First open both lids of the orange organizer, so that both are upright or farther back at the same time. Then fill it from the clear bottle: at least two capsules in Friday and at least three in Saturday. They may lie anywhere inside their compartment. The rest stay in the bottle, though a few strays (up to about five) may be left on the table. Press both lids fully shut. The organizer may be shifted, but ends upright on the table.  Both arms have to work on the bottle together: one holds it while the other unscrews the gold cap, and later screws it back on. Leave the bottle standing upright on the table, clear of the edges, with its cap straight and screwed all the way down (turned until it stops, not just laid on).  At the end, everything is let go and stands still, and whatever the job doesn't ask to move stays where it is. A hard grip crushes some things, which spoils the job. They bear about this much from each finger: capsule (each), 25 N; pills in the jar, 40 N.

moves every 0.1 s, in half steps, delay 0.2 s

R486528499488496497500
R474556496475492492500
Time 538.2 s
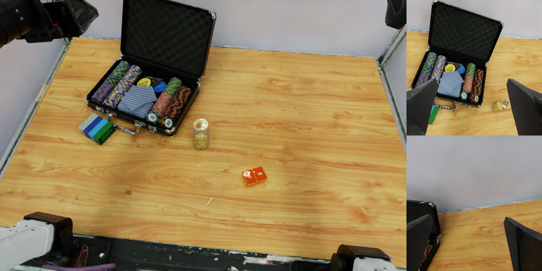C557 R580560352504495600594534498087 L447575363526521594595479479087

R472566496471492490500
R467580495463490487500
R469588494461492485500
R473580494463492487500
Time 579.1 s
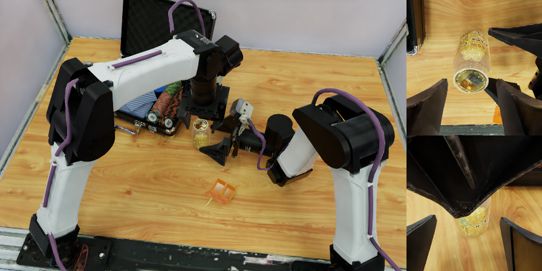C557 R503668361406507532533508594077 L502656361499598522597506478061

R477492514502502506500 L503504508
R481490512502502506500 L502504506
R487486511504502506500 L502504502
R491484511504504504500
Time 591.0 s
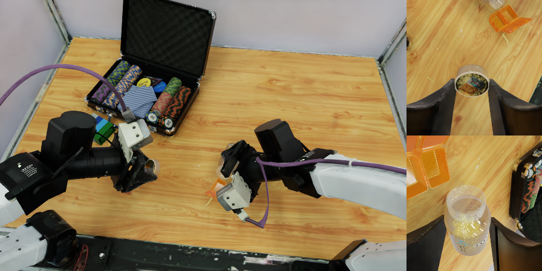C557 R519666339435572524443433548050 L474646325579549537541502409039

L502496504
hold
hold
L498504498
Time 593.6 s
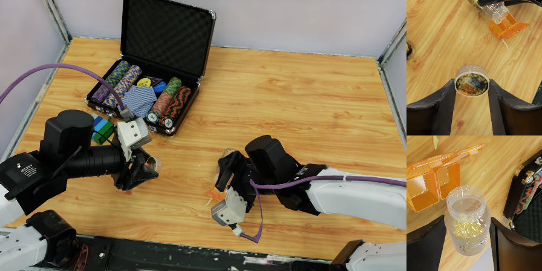C557 R517669336443573537434432533050 L475645326580547537540503409039

R504476524539508487490
R504476522537508489490
R503478518535506489490
R505482516533506487490
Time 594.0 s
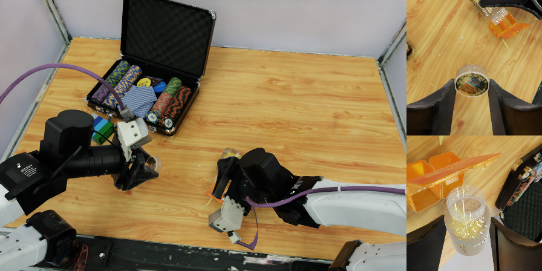C557 R517667337448570548430432523050 L475645326580547537540503409039

R505482514533506487490
R503482514533508487490
R505486514527510486490
R507490513523512482490
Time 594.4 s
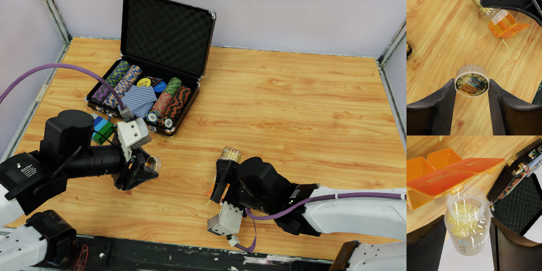C557 R517666337450567555427433515050 L475645326580547537541503409039

R509492515512514479490
R511492515506518475490
R509492515500520472490
R507490515498522470490
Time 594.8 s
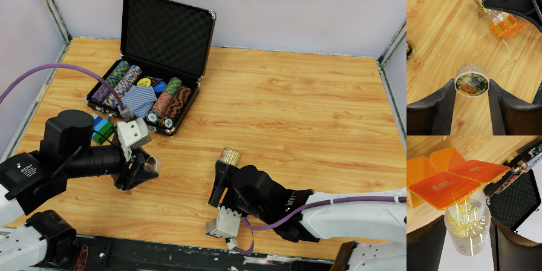C557 R518666336457567560422438513050 L475645326580547537541504409039

R509494513493524468490
R517500511491526467490
R521502508491526465490
R525500506491526465490
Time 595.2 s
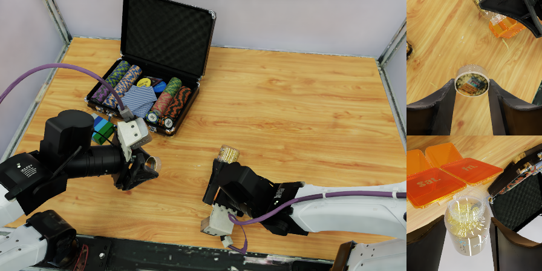C557 R516664337468573560417448519050 L475645326580547537541504409039

R524500504491526465490
R526498504491524465490
R526498504491524463490
R526496502493524462490
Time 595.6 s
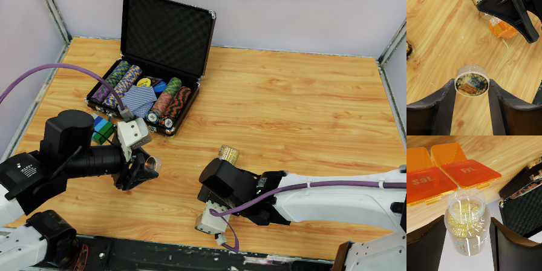C557 R516665337482580557413461528050 L475645326580547537541504409039

R526496502493524462490
R526494502493524462490
R530492502493524460490
R530490502495522460490
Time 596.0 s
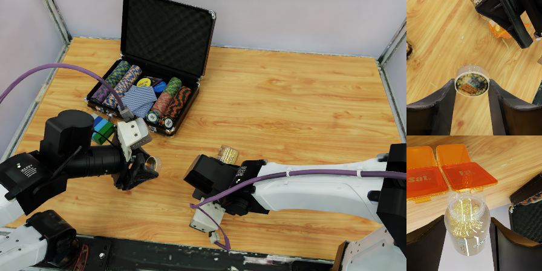C557 R517665337497585552411474537050 L475645326580547537541504409039

R530490500495522460490
R532490497495520458490
R530488498497516466490
R530486500502512474490
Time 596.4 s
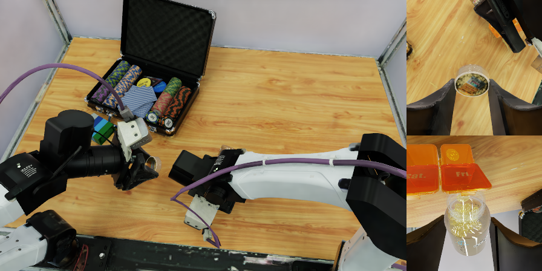C557 R517666337512588547412487545050 L475645326580547537541504409039

R530484500504508480490
R524484502506506481490
R518484505507504485490
R515482507507504485490
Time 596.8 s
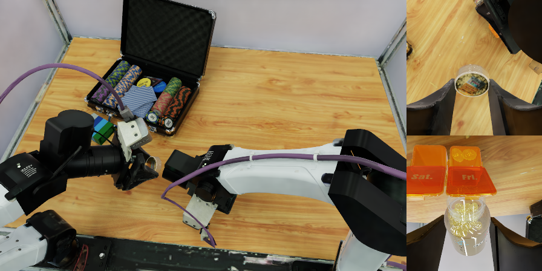C557 R519666336518588544413493548050 L475645326580547537541504409039

R513486507507502487490
R510490505505502490490
R510496501502500494490
R506500500
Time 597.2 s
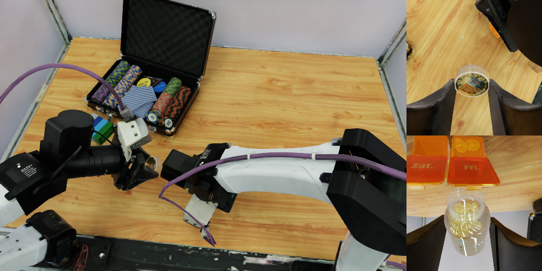C557 R520664337522586547413495549050 L475645326580547537541504409039

hold
hold
hold
hold
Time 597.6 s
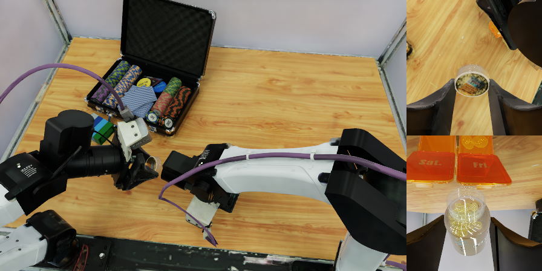C557 R521664337524585547413497549050 L475645326580547537541504409039

hold
hold
hold
hold
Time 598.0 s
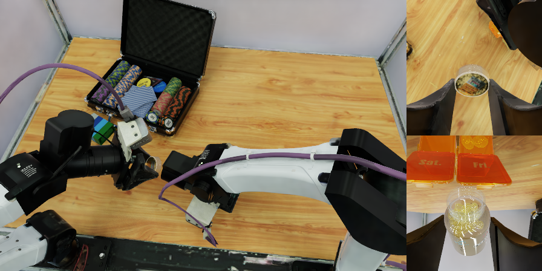C557 R521664337524585547413497549050 L475645326580547537541504409039

hold
hold
hold
hold
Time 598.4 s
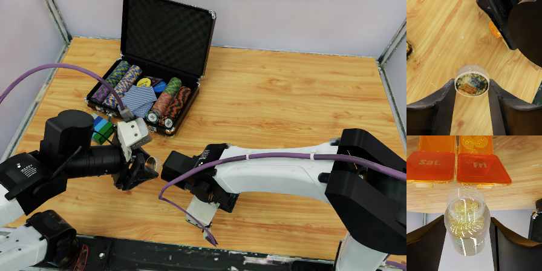C557 R521664337524585547413497549050 L475645326580547537541504409039

hold
hold
hold
hold
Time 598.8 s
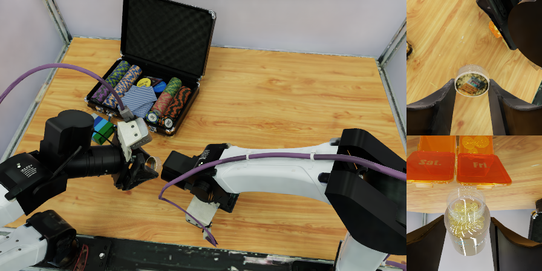C557 R521664337524585547413497549050 L475645326580547537541504409039

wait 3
R507500493
R515500491
R517500489
R523498486
R523496486502500502490
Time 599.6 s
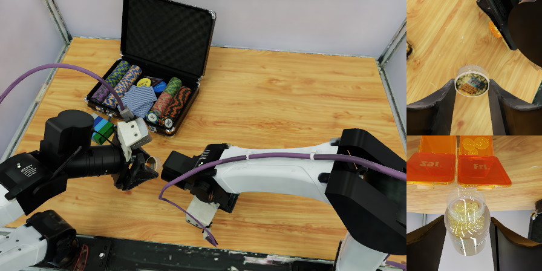C557 R521664336524585546413498549050 L475645326580547537541504409039

R521496486504498504490
R515498489509494509490
R507498493511490515490
R500496496516486521490
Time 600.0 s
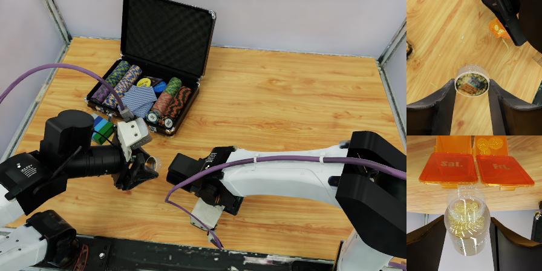C557 R524664335522585547413496549050 L475645326580547537541504409039

R494492500518484523490
R490492503520482524490
R486490505522482526490
R487492507522482526490
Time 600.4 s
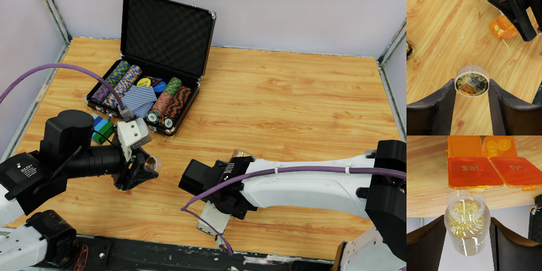C557 R525664334510584553410484541050 L475645326580547537541503409039

R483490507524482528490
R481488510524482528490
R481486510524482528490
R481484510523482530490
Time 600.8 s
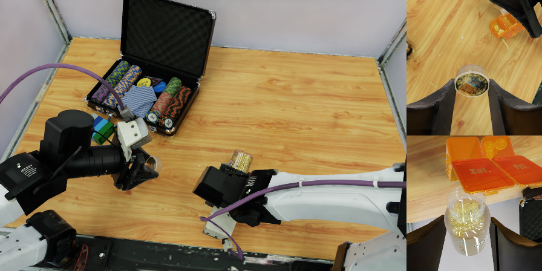C557 R525665334498580559410473533050 L475645326580547537541503409039

R481484510523482530490
R479484508523482532490
R479484508523482532490
R479482510523482534490
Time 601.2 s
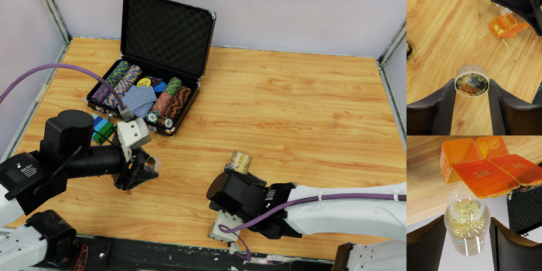C557 R524665333484574565410462522050 L475645326580547537541503409039

R481480512523482534490
R479474512523482536490
R477472510523482538490
R477470510519486533490
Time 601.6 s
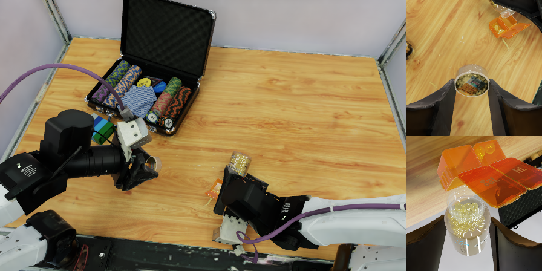C557 R524666334470566569414450510050 L475645326580547537541503409039

R477468510514490527490
R479468510512494519490
R487476507507498515490
R492484505505500512490
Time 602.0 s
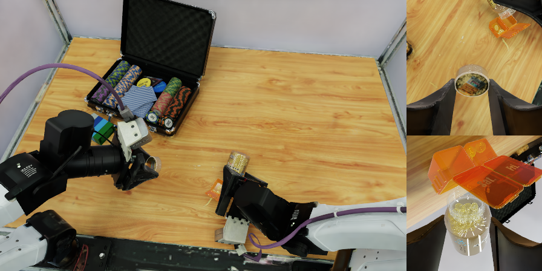C557 R522664334462561570417444504050 L475645326580547537541503409039

R494486504505500512490
R496488504505500510490
R500492502503500508490
R500494502
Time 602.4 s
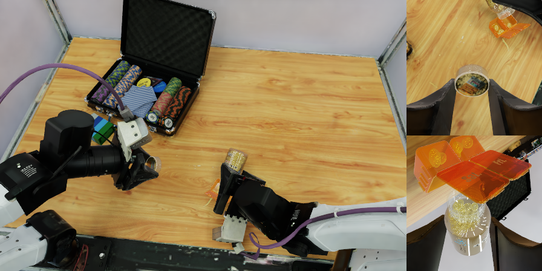C557 R521663335459558571419441502050 L475645326580547537541503409039

hold
hold
hold
hold
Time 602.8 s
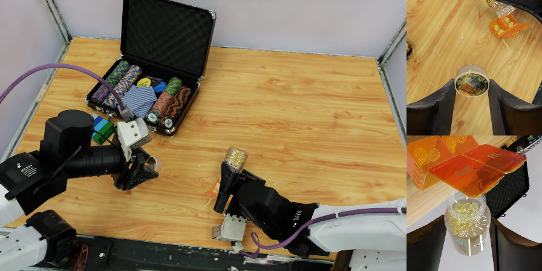C557 R521662335458556571421439502050 L475645326580547537541503409039

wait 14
R504504502484500505490
R506504503471500514490
R506504503458500522490
R496500502450500528490
R486498499444498531490 L507500509492484501490
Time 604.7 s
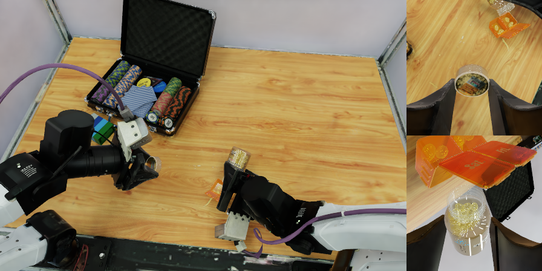C557 R524663336458561567423437508050 L475645326580547537541503409039

R482498497442496531490 L511500517486470501490
R482500495443494533490 L516498527478456500490
R481500492441494533490 L521494532476448500490
R477496494443496535490 L520482543478442498490
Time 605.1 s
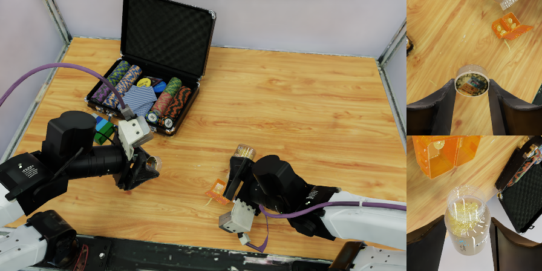C557 R526665338450570550433432528050 L476647326574552542550498414039

R470492496445496539490 L522470546482440495490
R462490501447500542490 L520468549481438494490
R458490503447504544490 L520470547481438494490
R453482510450508546490 L520474545479438494490
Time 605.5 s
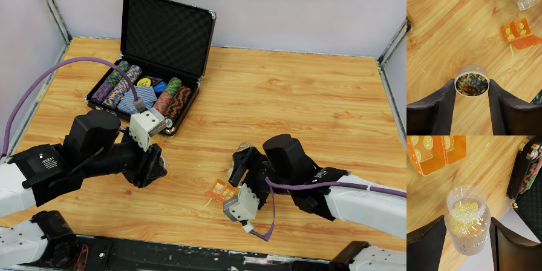C557 R526665339441572537443430544050 L479648330563559550568490427039

R449472516454510548490 L517478539480438496490
R450468522456512550490 L515482535478438498490
R450464526458514552490 L513486533476440498490
R448462530458514554490 L511490531476440500490
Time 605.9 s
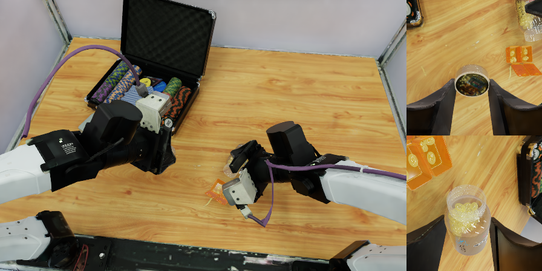C557 R523666340430567526462434565050 L483646336547565559586481453039

R446458533460514553490 L508492529476440500490
R445454535462514555490 L508494525476440502490
R447452534462514555490 L508494523474440502490
R447452538462514555490 L506494524474440502490
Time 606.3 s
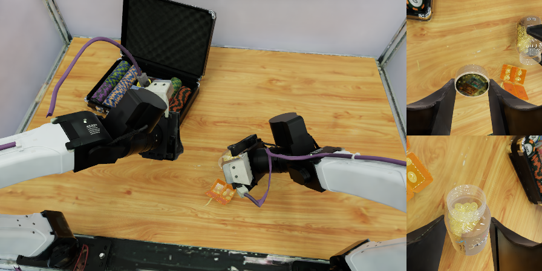C557 R519665343422558523480441578050 L486645340533572561594477477039

R447452540462514555490 L504496522474442504490
R445456545464514555490 L502498520474442506490
R445458545464514555490 L499500518474442506490
R444464549466514555490 L497500518472442506490
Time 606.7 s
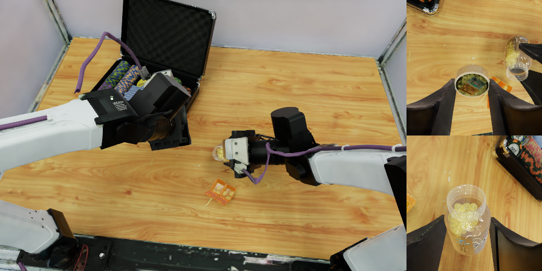C557 R515664347413545523500455590050 L491644344518580558597474505039

R444464553466514555490 L495500516473442508490
R444464557468514555490 L493500517473442508490
R447462559470514555490 L490500519473440510490
R447462559472516554490 L485504517471440510490
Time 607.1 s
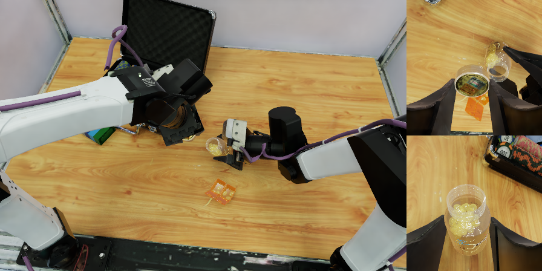C557 R509666352408531525518476596050 L496644348506587550592476532039

R450466556470516553490 L487504515471442510490
R456472550474514546490 L487510513469446511490
R462478545477514542490 L489514509469448511490
R469484533485510531490 L491518509469450511490
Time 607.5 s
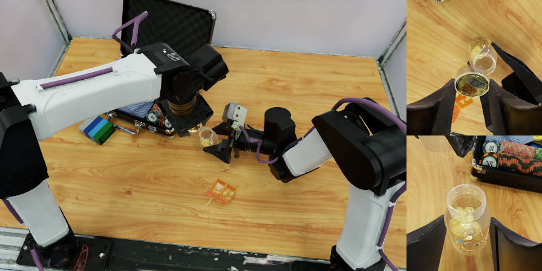C557 R503666359406516530530497595050 L499644354493592539580481557039

R476490526492508525490 L491522509469452511490
R481494518497504516490 L491520507471454508490
R483500513501502512490 L486518503471460510490
R483502509503500508490 L486514497475466510490
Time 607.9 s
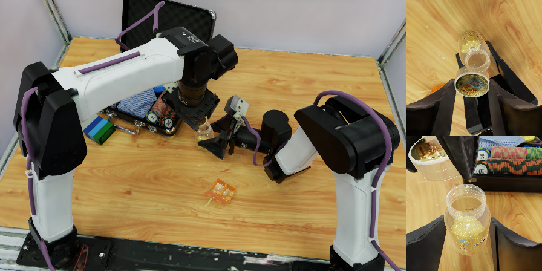C557 R501666362406508533534508594050 L502647360486595527565488575039

R485502509500500506490 L483508489479476510490
R485502507 L481506488481480510490
R485502507 L481504488483482509490
R485502507 L484504495483480509490
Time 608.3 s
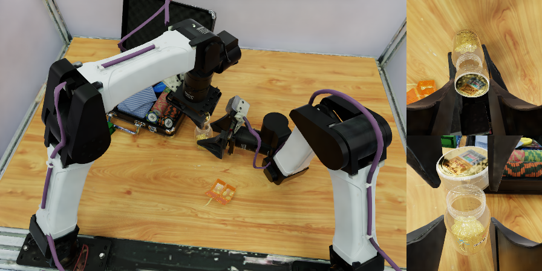C557 R501666362406506534534508594050 L504649362484597518554494584039

R485502507 L484510495481480510490
R485502507 L483510493481480512490
R488502505 L479508488483486511490
R492502501 L478502482487490511490
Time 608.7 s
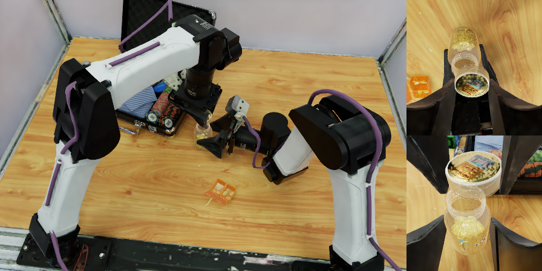C557 R500666363406505534534508594050 L505650365483598512547497588039

R496502500 L476500480489494511490
L476498482489496511490
L478498482491498509490
L479498484491498509490
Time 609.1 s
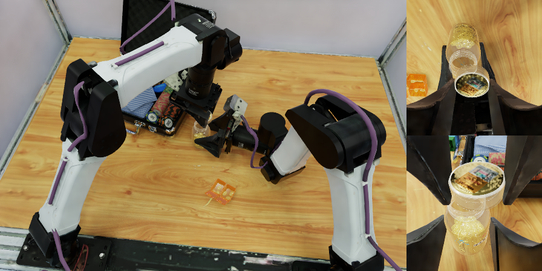C557 R499666363406505534534508594050 L505650365482598510544499590039

L479500484491498509490
L483500487493498509490
L487500491495500506490
L494502495
